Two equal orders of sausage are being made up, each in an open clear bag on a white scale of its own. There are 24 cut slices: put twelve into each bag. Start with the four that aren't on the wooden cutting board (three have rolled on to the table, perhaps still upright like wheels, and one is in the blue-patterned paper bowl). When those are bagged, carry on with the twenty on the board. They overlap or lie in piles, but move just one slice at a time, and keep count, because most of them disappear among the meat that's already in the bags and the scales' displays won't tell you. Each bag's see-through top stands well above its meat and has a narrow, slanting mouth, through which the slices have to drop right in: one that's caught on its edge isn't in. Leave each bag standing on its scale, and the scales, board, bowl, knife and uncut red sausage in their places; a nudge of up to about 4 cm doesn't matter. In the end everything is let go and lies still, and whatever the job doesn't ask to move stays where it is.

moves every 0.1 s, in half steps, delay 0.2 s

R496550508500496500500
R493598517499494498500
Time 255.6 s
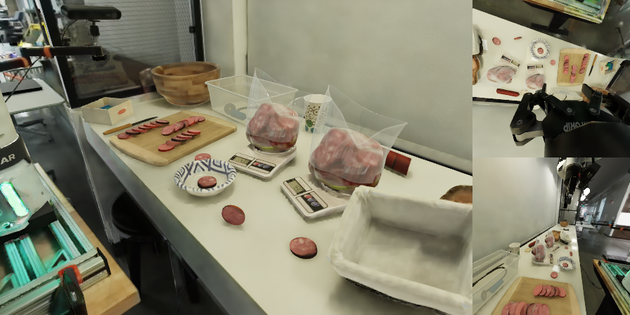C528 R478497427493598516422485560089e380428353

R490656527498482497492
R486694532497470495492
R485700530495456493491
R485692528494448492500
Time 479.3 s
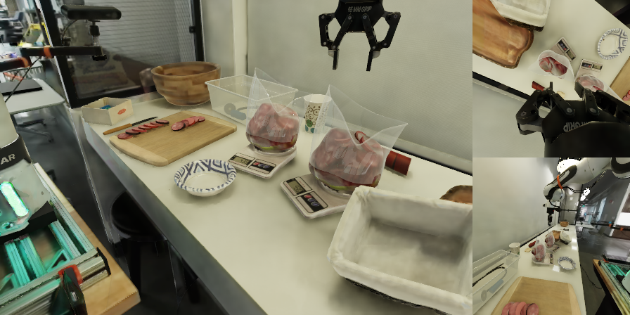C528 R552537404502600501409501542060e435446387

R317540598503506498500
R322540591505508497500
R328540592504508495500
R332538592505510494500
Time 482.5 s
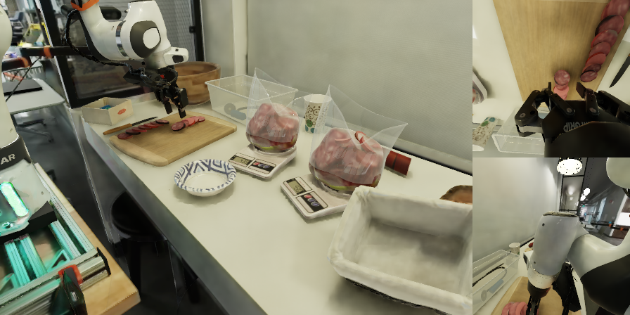C528 R446590488513598515423500564067e405442411

R494500492
R494502492
R498500494
hold
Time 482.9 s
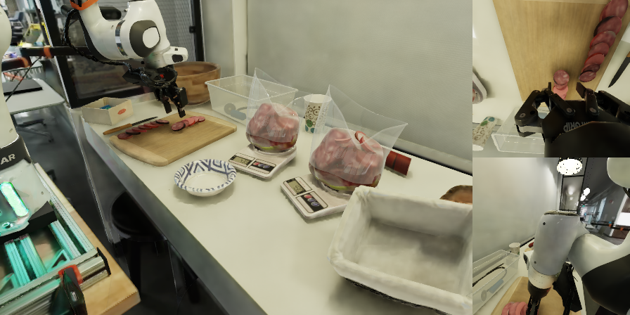C528 R445590488512598515423500563067e405442411

hold
hold
hold
hold
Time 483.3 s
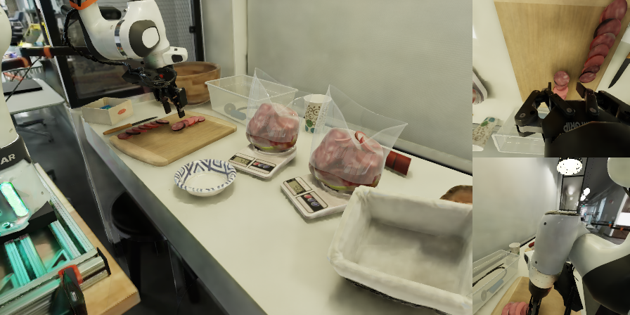C528 R445590488512598515422500563067e405442411

hold
R500518503
R501536504
R500550507
R502562510
R504562517
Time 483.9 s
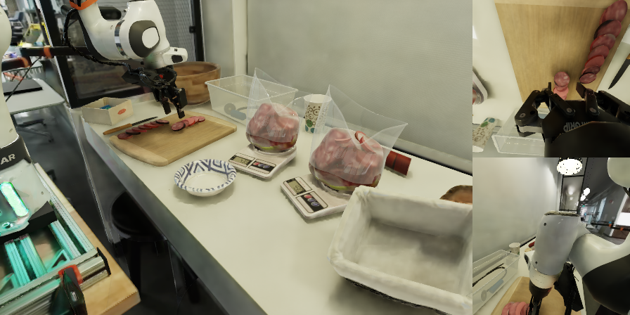C528 R445591487512598514422500563067e405442411

R508556521
R510546525
R511534526
R511526526
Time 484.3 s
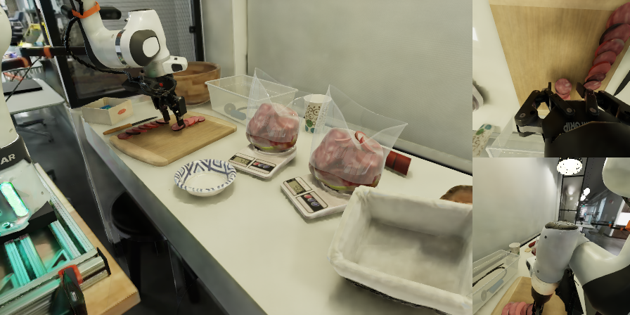C528 R444596485511599513422501563067e406445414

R510520525
R510516525
R509516523
R509516523
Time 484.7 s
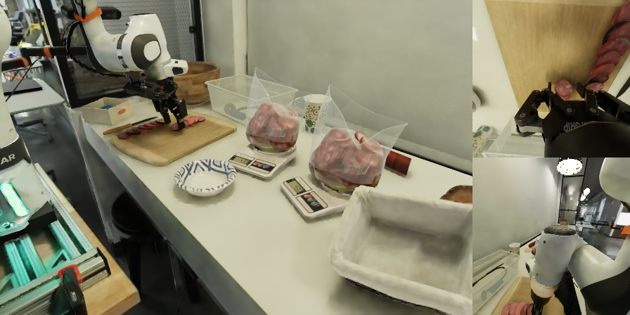C528 R444599486511599513422501563067e407446416

R508516519
R506514513
R503508508
hold
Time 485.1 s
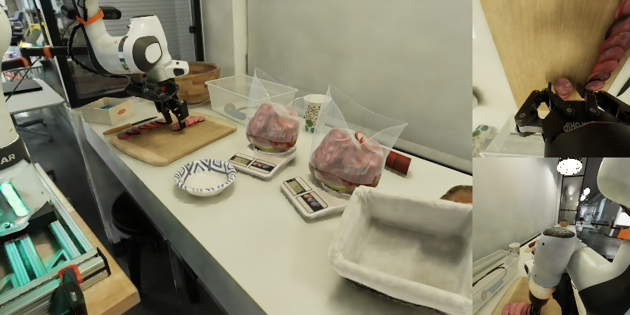C528 R445600488512598514422500562067e407447417

R498496501
R497494500
R498494497
R498494497
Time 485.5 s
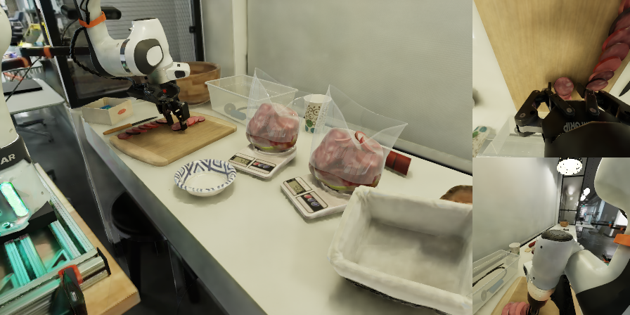C528 R446601489512598515422500563067e408449419

R498494497
R498494497
R498494497
R498494497
R497496495
R497496495
R497498495
R495500493
R497500492
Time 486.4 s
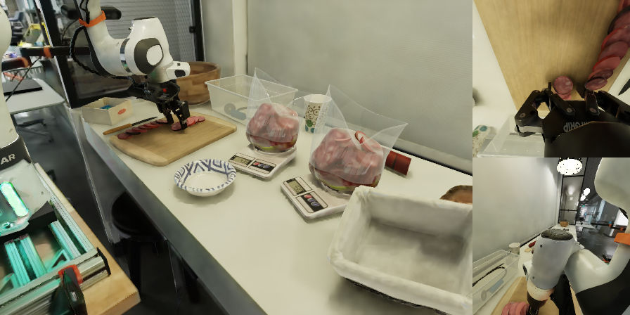C528 R446601489512598515422500563067e408449419

R495500493
R498500497
hold
hold
hold
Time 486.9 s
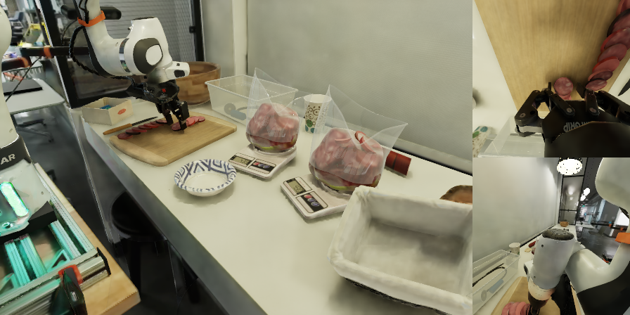C528 R445601489512598515423500563067e408449418

R500500500497500500460
R500500500497500500460
R500484500497500500460
R503466500499500498460
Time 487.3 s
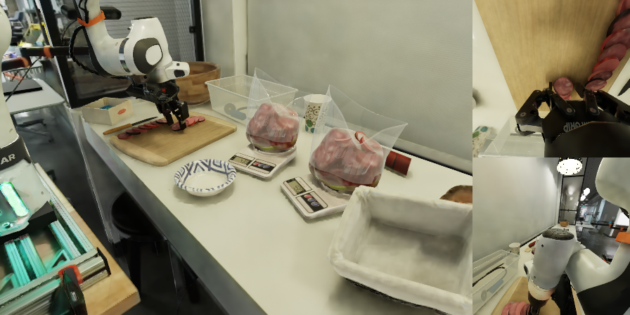C528 R445601489512598515423500563058e408448418

R519430492500500500460
R532402483500500500460
R556396465500500500460
R573402451
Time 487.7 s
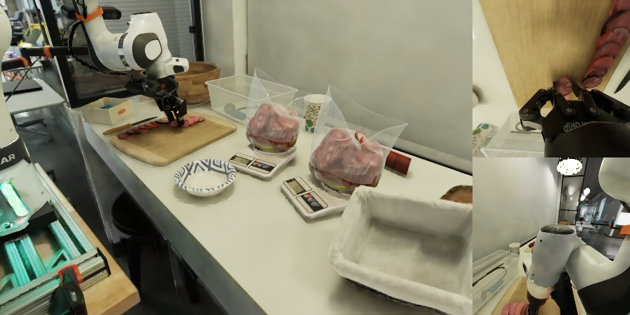C528 R445598489512598515423500563046e407447417

R566428451
R550454457
R523480474
R506496488498494501490
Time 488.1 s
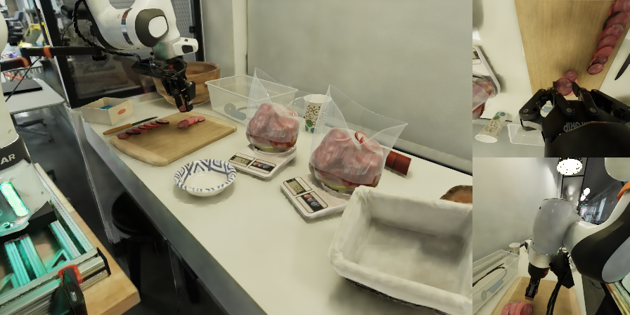C528 R455582484513598515424500565046e406439405

R498502497498494501490
hold
hold
R504502499
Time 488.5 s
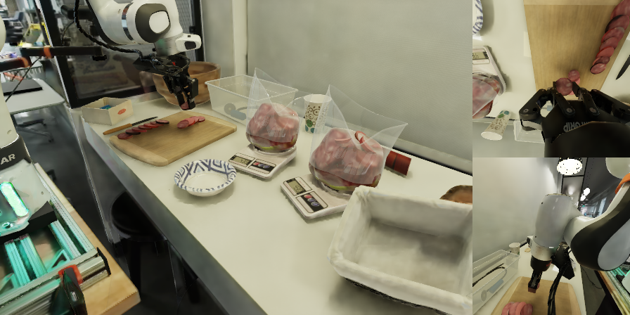C528 R457580482512598514424500565046e406437402

R506502498
R506502498
R504502499
hold
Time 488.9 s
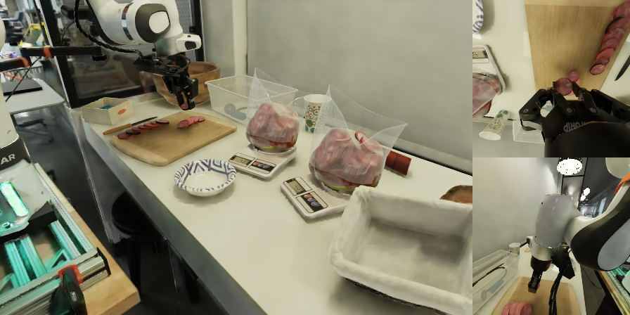C528 R457580482512598514423500564046e406437402

hold
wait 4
R538464481
R574426460
R615382438498494501490
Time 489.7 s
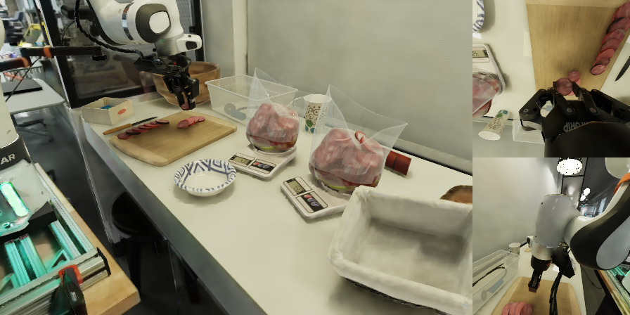C528 R457580482512598514423500563046e407437402

R638348425497490500490
R637338423494482502490
R626344428492476503490
R615360434491472504490
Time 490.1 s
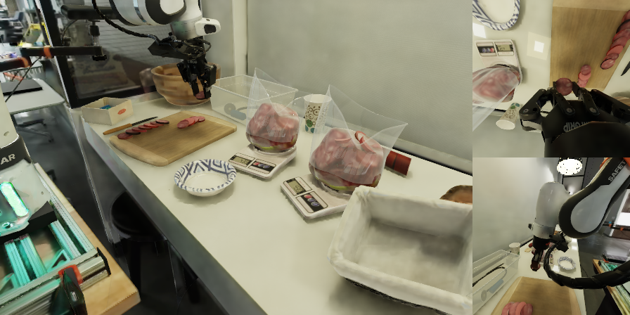C528 R474567473511599513421501561046e407434393

R612374440489470505490
R608394446487470506490
R609410450487470506490
R615444451489472505490
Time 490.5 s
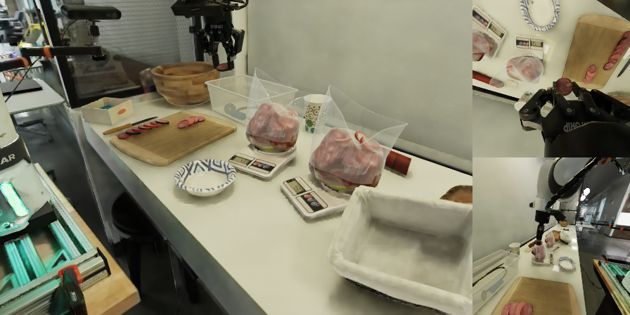C528 R491545461507599509413501550046e405430384

R622478451489476505490
R644516440489478505490
R664540431488478504490
R655558439490482502490
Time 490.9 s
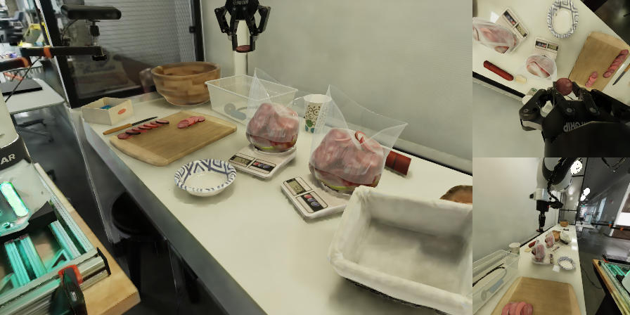C528 R503534453503600506407501538046e407431383

R637568452491488501490
R601572473494492502490
R574572487496496501490
R542544504
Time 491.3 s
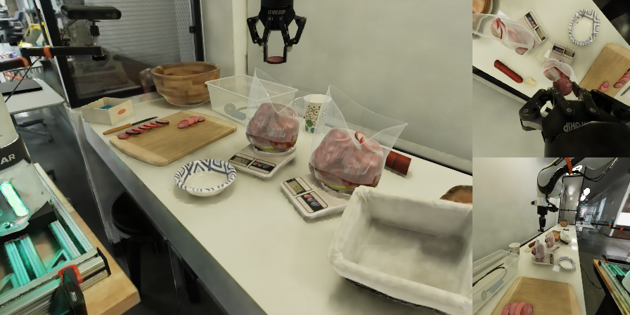C528 R523541440500600502404499528046e420437389

R522516514
R516498516
R515492514498502494490
R514494510498502494490
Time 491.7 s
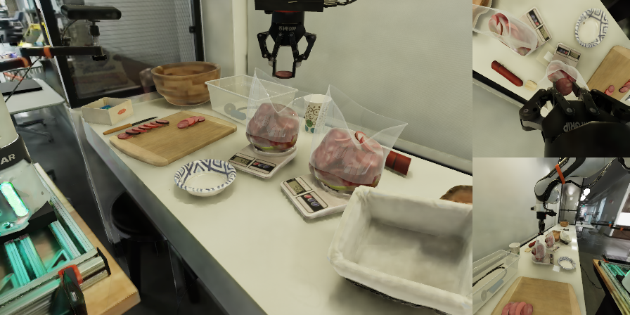C528 R527548439498600500404498526046e426442392

R512496506
R512498504
R512498504
R514498502
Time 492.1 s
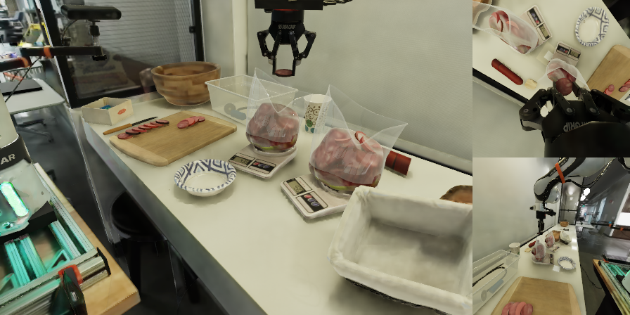C528 R527547440498600501403498526046e426442392

R513500501
R512502499
R510504498
R508504497
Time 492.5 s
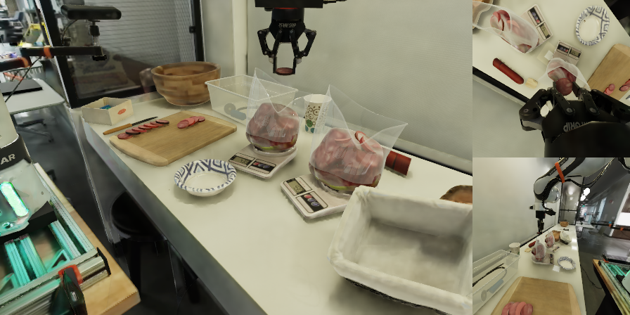C528 R528546441499600501403499526046e426442392

R506506498
R503504498
hold
hold
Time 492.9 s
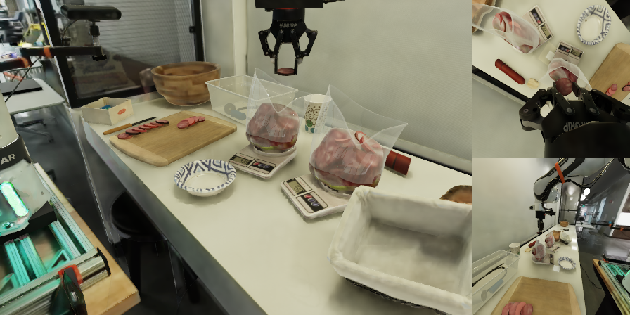C528 R529547441500600500404500527046e426442393

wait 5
R500512497
R504526495
R504544495
R502558496
R500558497
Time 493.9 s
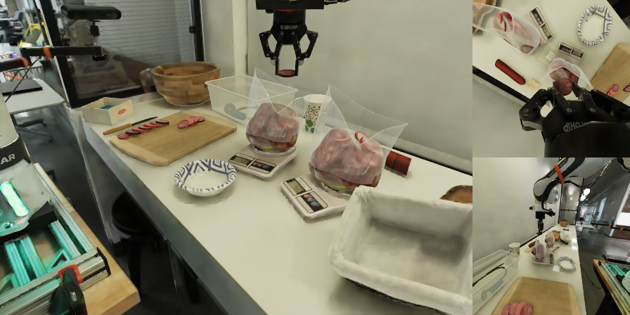C528 R530548440500600499404501527046e426442393

R496554498
R493538497
R492526499
R492514499504500502514
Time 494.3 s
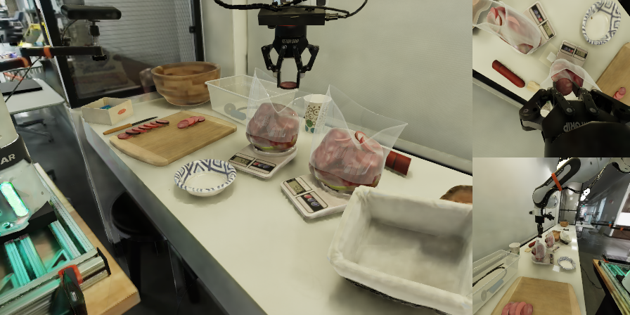C528 R531556440501600498404501527046e429445395

R490506500506500501512
R490502500506500501512
R490502500506500501505
R489502498
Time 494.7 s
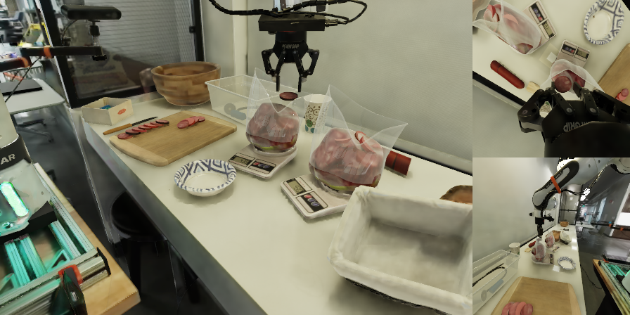C528 R531558440501600497404502527055e430446396

R487502499
R487502499
R487500499
R490496500
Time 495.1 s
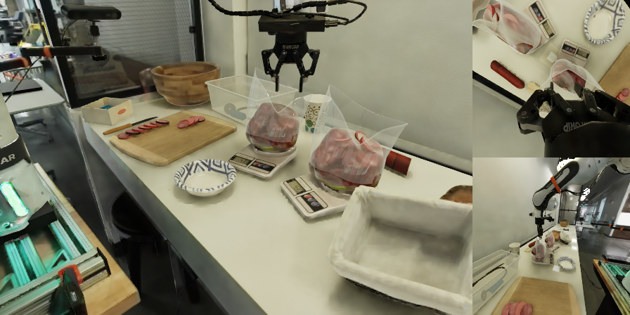C528 R531559440501600498404502528058e430446396

R491494501
R494492502
R496496501
hold
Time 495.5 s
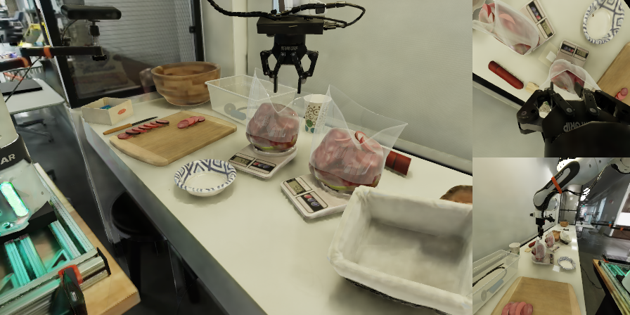C528 R530559440501600499404501528058e429445395

hold
hold
R503502500
R503502500
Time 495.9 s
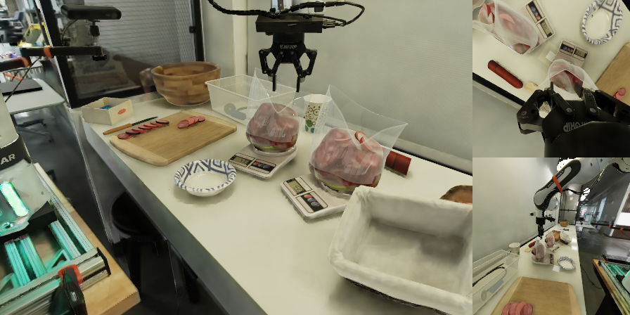C528 R529559440500600500404500527058e429445395

R504502502
R504502502
R504502502
R503502500
R503502500
R503502500
R503502500
R503502500
R503502500
R503502500
R503502500
hold
hold
hold
R503498500
R503498500
R503498500
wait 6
R495448503
R489398505
R454368525
R416356540
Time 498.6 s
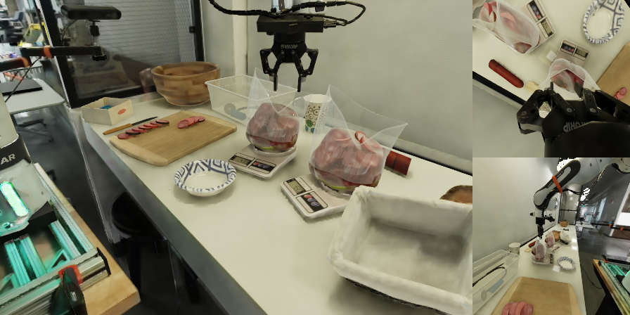C528 R530557440501600500404501527058e428444394

R354394571498504501500
R309440593498508501500
R288498596497514500500
R287536584499520498500
